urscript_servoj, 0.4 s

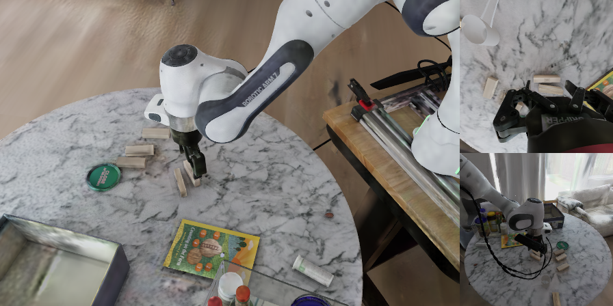R joints -8 37 -14 -103 14 140 -31, 613 -234 47, 0 -1 -100, -1 100 -1, 88. Camera 801 377 871, -28 -57 -78, -90 43 0
servoj([-0.1413, 0.6419, -0.2381, -1.7896, 0.2408, 2.4388, -0.5334])
rq_move(0)

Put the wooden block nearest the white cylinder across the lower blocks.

servoj([-0.1498, 0.6749, -0.2278, -1.7759, 0.2443, 2.4498, -0.5443])
rq_move(1)
